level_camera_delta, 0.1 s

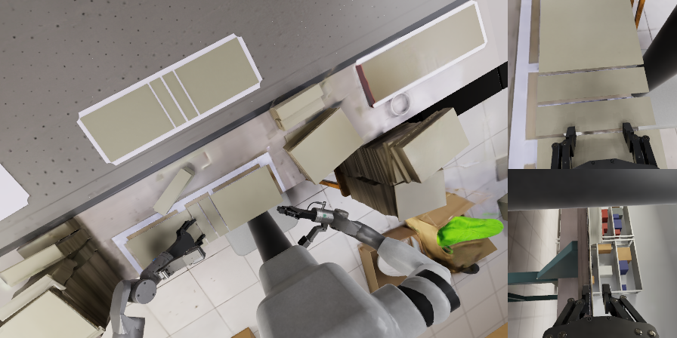R 257 805 -299, -97 0 23, 0 -100 -1, 16. L -53 795 -347, 58 76 30, 45 0 -89, 60. Camera 810, 19 97 -17, 98 -19 0

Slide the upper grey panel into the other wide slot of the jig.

R500500500500500500501 L495501500500500501499
